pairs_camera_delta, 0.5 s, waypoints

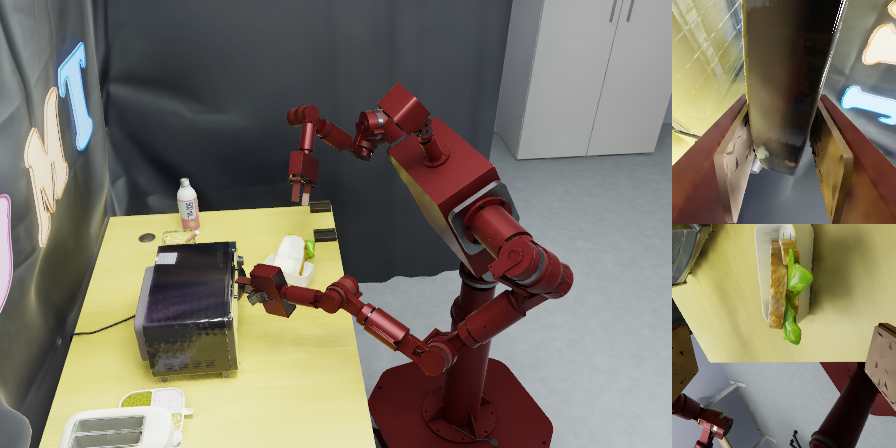R -113 -77 2141, -11 99 -12, 33 14 93, 74. L -250 162 1800, -84 -10 54, -26 -79 -56, 23. Base. Camera 1346, 0 -83 -56

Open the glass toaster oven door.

R: rotation rx=+0.0 ry=+0.1 rz=-0.1 | L: position x=+60 y=+14 z=-3 rotation rx=+0.3 ry=+0.1 rz=-0.1 grip=+14
